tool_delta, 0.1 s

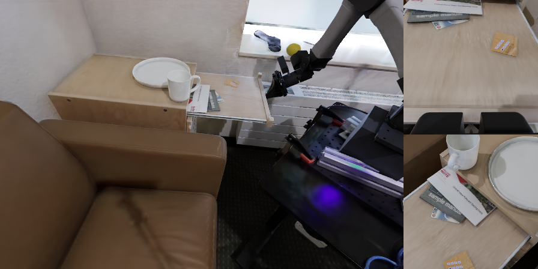R 344 517 773, -80 59 10, 8 -6 100, 0. Camera 474, 5 71 70, 100 -6 0

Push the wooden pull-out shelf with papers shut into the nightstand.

R514480544505503508500
